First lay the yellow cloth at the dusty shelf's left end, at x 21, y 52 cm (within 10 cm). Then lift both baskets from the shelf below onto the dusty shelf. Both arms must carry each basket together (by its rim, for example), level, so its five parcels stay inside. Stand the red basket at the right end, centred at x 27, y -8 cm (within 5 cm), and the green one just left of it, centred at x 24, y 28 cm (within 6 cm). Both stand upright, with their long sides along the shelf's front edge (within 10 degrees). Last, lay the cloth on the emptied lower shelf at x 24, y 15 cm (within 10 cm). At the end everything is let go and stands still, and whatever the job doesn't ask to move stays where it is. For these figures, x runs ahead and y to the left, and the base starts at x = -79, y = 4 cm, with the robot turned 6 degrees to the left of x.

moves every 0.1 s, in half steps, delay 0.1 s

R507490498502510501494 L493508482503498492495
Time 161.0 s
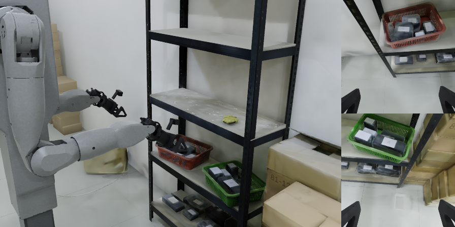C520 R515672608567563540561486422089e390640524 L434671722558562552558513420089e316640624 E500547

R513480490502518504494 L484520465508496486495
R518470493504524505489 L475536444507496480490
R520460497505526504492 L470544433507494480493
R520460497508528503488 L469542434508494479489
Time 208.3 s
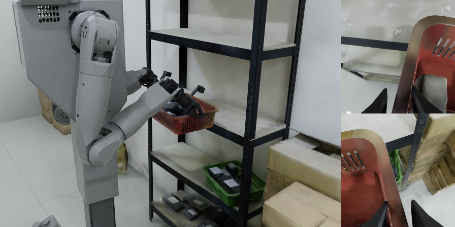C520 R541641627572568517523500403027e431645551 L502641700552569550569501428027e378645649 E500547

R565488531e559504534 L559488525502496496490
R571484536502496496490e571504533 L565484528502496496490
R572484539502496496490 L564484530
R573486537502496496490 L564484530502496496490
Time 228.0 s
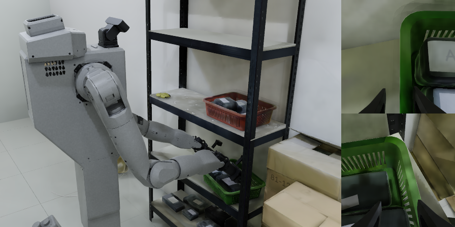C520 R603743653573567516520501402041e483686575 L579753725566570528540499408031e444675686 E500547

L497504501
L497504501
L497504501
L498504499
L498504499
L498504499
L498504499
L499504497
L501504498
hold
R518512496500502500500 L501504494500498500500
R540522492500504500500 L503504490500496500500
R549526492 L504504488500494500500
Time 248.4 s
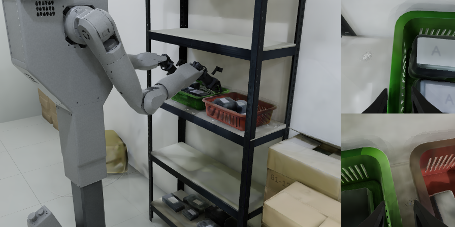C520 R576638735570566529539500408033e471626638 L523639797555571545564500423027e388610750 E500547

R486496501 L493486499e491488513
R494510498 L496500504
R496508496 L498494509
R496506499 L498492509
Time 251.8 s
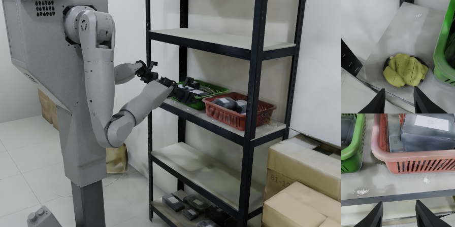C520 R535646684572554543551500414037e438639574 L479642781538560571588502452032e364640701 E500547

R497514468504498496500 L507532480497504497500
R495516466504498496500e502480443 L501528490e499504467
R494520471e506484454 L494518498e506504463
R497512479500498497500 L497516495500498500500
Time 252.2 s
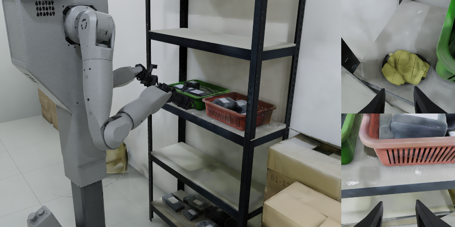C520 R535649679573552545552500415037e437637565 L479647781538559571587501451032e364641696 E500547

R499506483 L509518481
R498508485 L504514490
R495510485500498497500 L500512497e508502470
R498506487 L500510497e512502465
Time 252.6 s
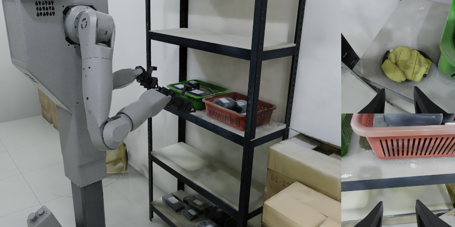C520 R534651676573551546552501415037e437635560 L481649779540559570587501450032e365641693 E500547

R501504487 L499512492
R499504489 L507514483499504499500
R499504489 L502512491
R498500493 L499508499e503500484
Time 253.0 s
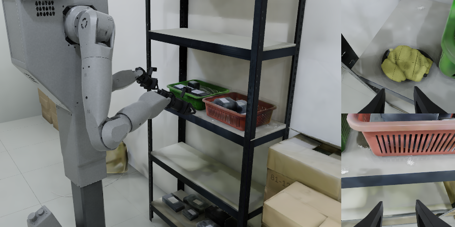C520 R534652674573550546553501415037e437634558 L481651778540559570587500450032e366642689 E500547

Le507500483
R501494501 L500502494
R501494501 L504504490
R501494501 L502502491
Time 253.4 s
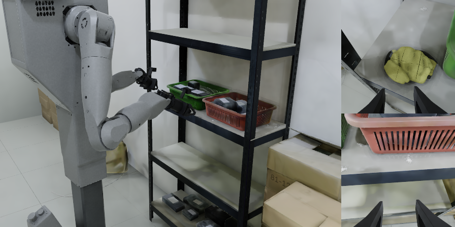C520 R533653673573550546553501415037e436634557 L480651779540558571587500450032e366642688 E500547

R501496501 L501500496
R501496501
R503496500
R501496501
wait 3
L511504518495500503500
L522510535488498505500
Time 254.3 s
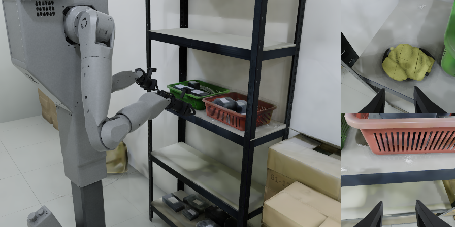C520 R534653673573550546553501415037e436634557 L480653779540560569586501449032e368642689 E500547

L533510553488498505500
L538502560489498504500
L537506554493500502500
L531510549
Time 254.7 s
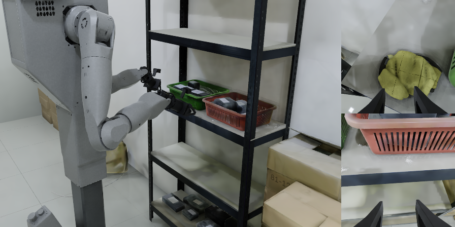C520 R534653673573550546553501415037e436634557 L487656789537567564587499450032e376640694 E500547

L522506538
L513514528
L508516521
L507516514
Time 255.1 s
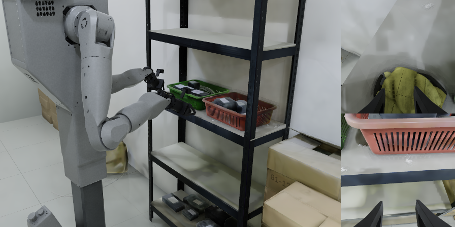C520 R534653673573550546553501415037e436634557 L490659794537568564587499450032e381638699 E500547

L506512511
L505508510
L502510507
L500514506
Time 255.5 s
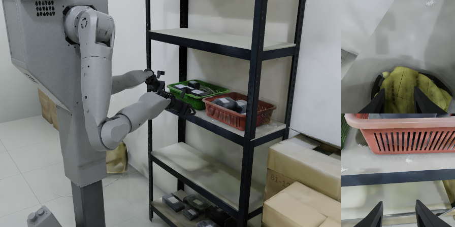C520 R534653673573550546553501415037e436634557 L491661795538567564587499450032e381638700 E500547

L499516504
L499516504
L497512503500500503468
L496512502500500503468
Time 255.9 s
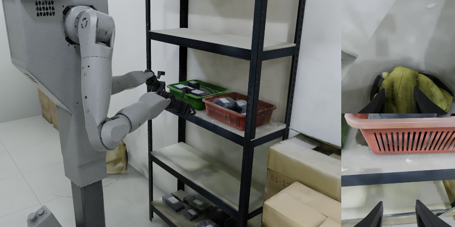C520 R534653673573550546553501415037e436634557 L492661797538565565587499451020e381638701 E500547

L494514498497500503480
L494514495497500503489
L497514495497500503489
L496514496497500503489
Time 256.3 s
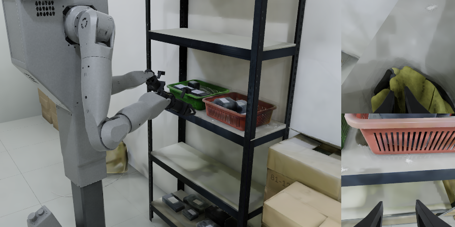C520 R534653673573550546553501415037e436634557 L492662797538565566587499451011e381638701 E500547

L496512496
L497510495
L497508495
L498508496
L497506497
L497506497
L497506497
L498506496
L497506497
L497506497
L497506497
L497506497
L498506496
L498488496497500500507
L497472495
L496444496
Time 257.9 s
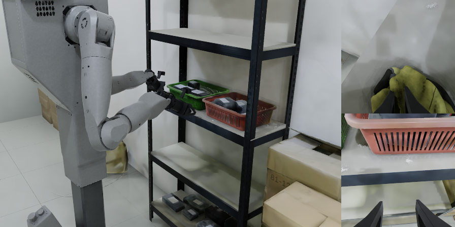C520 R534653673573550546553500415037e436634557 L491662796537568564587500450011e382638701 E500547

L499416499
L506390502504500496500
L507374507507500493500
L510374509508498491500
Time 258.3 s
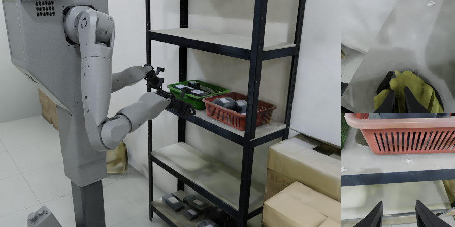C520 R534653673573550546553500415037e436634557 L489651793535570562586501449011e383638700 E500547

L508384509507498493500
L509422508505498494500
L508448509507498493500
L501466514507498495500
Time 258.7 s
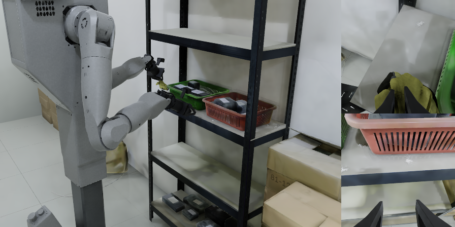C520 R534653673573550546553500415037e436634557 L490639793537569562586500449011e386637700 E500547

L501472511504498496500
L502470513505498494500
L504470511507498495500
L502478510
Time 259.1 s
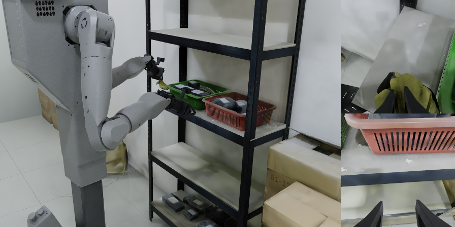C520 R534653673573550546553500415037e436634557 L490639794536569563586500450011e386637701 E500547

L502480507
L502486504
L501492501
hold
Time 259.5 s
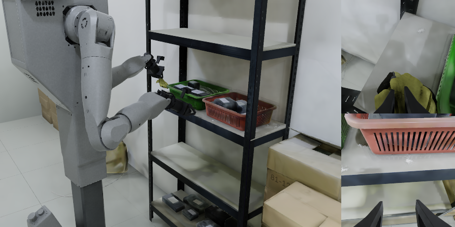C520 R534653673573550546553500415037e436634557 L490637794537568564587500450011e386637701 E500547

hold
R497510497504500496500 L487498478500506500500
R496522496505500491500 L477498456500512500500
R494538492504498493500 L464502441501518499500
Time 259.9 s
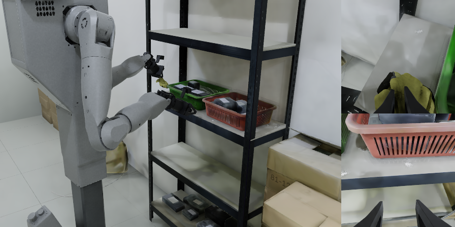C520 R535652674576544547552501415037e436634556 L490635790540566563585499447011e381638702 E500547

R488550492502498494500 L455510442506520500500
R491548492505500491500 L452508439510520495500
R493546493506500490500 L454506441512520492500
R492552491506500490500 L452514439511518494500
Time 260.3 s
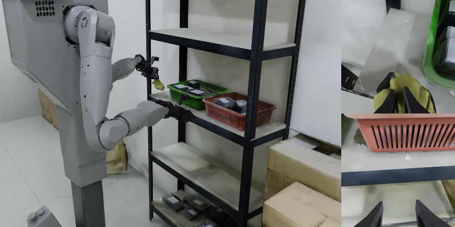C520 R533661673578538549553501415037e434633554 L483635778552561560576498435011e363639702 E500547

R495556485505502488500 L452520442510518495500
R499562477505504488500 L458530442507516495500e395484514
R501564472506506490500 L464538441505512497500e405480514
R504566469506506490500 L468546445504510501500
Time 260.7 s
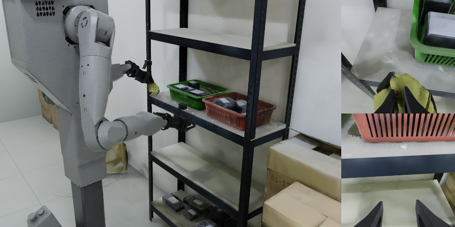C520 R534672669583528549551500414037e432633553 L475640766561555557569499427011e344638702 E500547

R502568470508506488500 L473546449503510500500
R501568474508504488500e479508521 L488548447501510499500
R501566477506504490500e480510528 L497552446500510500500
R501562487505504491500 L510556450499508501500
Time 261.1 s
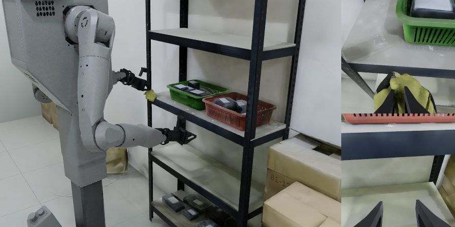C520 R534685663586518548548500412037e429634556 L473648756566553554564499423011e334636702 E500547

R504558490505504491500 L518556455500508503500
R510550498506502490500 L526554462500508503500e510500498
R510548498505502488500 L530550460499508501500
R507550498505502488500 L533548463499506499500
